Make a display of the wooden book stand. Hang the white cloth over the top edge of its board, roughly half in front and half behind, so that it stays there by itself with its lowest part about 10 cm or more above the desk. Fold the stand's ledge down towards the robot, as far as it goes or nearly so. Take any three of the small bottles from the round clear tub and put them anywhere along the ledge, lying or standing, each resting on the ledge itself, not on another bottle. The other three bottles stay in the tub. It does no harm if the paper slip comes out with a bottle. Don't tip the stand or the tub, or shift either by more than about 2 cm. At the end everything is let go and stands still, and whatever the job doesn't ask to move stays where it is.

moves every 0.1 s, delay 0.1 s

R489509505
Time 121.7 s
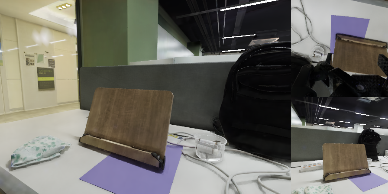C507 R489459322511596524405503532088e396412223

R479518511498499501500
R469526516
R473520515
R471521516500500500500
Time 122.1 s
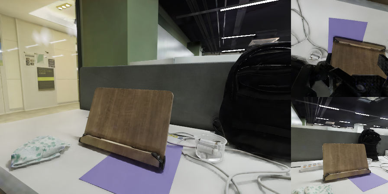C507 R484465325510597520405503531088e396412223

R469522517
R464525520501500501500
R471519515
R470520515
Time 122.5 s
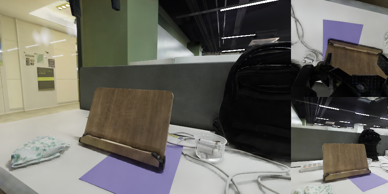C507 R477471329509598518405503530088e395412223

R469521516502500500500
R464525519501500500500
R471519515
R470520516501500501500
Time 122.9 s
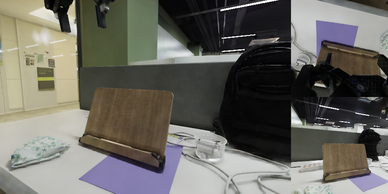C507 R469478333508598516404503529088e396413222

R469521516
R465525519501500501500
R473519515
R472521515501500501500
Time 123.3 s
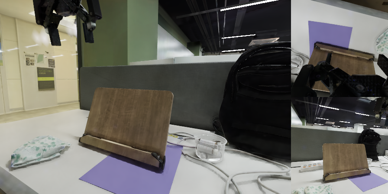C507 R460484337507599515404503528088e397413222

R470523517501500501500
R466527520500500502500
R473521516
R473522516
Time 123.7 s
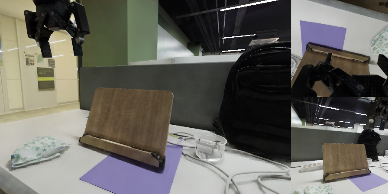C507 R452491341507599514404503526088e398412222

R471524518499500501500
R466528520
R473522516
R472523516499501502500
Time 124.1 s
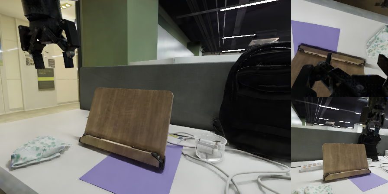C507 R443498345506599512403503525088e402408226

R471524517499501502500
R466527520499500502500
R473522515
R472523516498500502500
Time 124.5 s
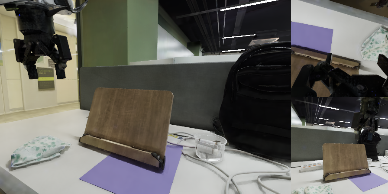C507 R437504349506599511403503524088e404405230

R470525517
R465528520498501502500
R472521516
R471522517498500502500
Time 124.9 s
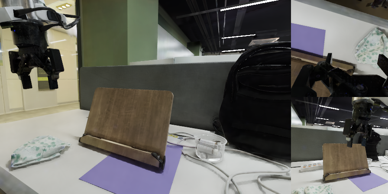C507 R429511353505599509403503523088e407400238

R469522519499500503500
R464525523498500503500
R471520518498501503500
R469521519498501503500
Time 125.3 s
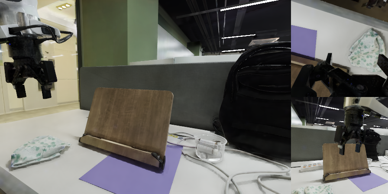C507 R420519357504600507402503522088e409396248

R467523521498501503500
R463526523498500503500
R470521519
R468523519498501503500
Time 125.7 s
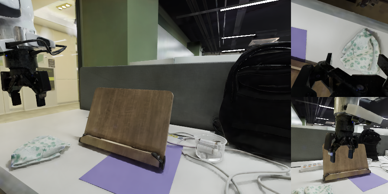C507 R412526361503600505402502520088e410394260

R467524521498501503500
R465525522498501502500
R470521518
R474519517498500501500
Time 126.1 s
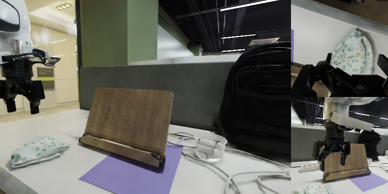C507 R405531364502600503402501520088e411393270

R479516516
R482514516
R484512514499501501500
R487511512
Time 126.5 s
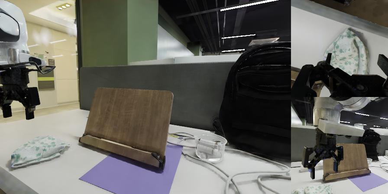C507 R398537368501600501402500519088e413393281

R490509511
R491507511
R492506510
R492505510
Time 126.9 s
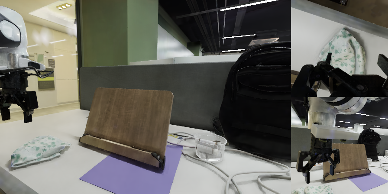C507 R395539369500600500402500520088e413394285

R492505509500500500500
R495504508
R497502507
R498501506
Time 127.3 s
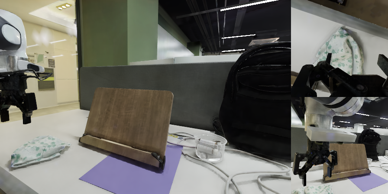C507 R393541370500600499402500519088e414394288

R499499505
R500499505
R500499505
R500499504
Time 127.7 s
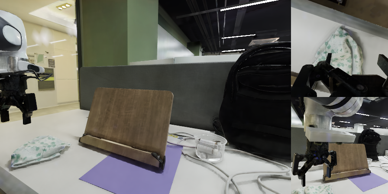C507 R393541371500600499402500519088e414395289

R500500503
hold
hold
hold
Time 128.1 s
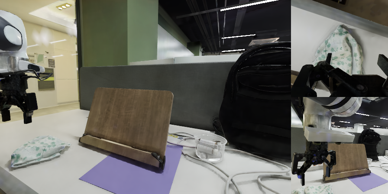C507 R393541372500600500402500520088e414395290

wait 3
R504513495500499500500
R507527492500497500500
R510541487500496500500
R509536487
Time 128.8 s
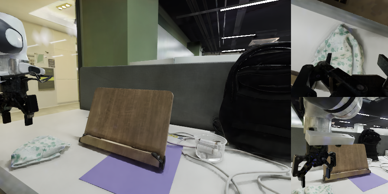C507 R394545371501600501401500517088e415396294

R510539486499498501500
R510538487499497501500
R511538487
R509532488499498500500
